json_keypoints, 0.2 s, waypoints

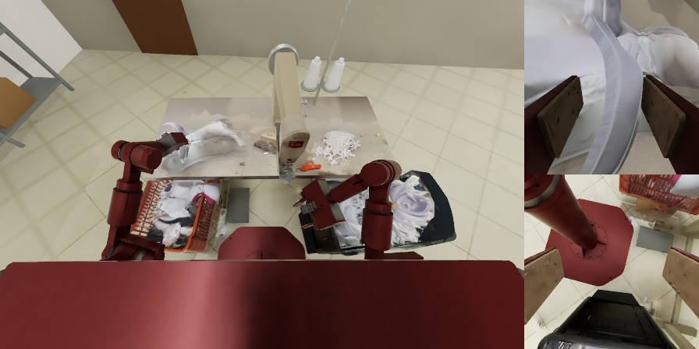R 221 -143 97, -15 46 -88, 97 25 -4, 74. L 528 352 106, 65 -9 -76, 31 -87 37, 40. Base. Head 0 63. Camera 80 0 703, 45 0 -89, 0 -100 0
{"right": {"points": [238.8, -198.0, 202.0, 175.3, -154.7, 98.5, 266.3, -131.6, 95.1]}, "left": {"points": [450.9, 363.0, 197.4, 537.8, 325.5, 117.7, 519.0, 378.3, 95.2]}, "base": [0.0, 0.0, 0.000], "head": [0.000, 1.101]}

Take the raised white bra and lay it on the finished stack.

{"right": {"points": [239.5, -197.7, 201.5, 174.8, -154.1, 98.9, 265.9, -131.2, 94.3]}, "left": {"points": [441.4, 363.6, 217.7, 532.8, 310.7, 143.8, 504.1, 393.2, 109.0]}, "base": [0.0, 0.0, 0.001], "head": [0.000, 1.099]}
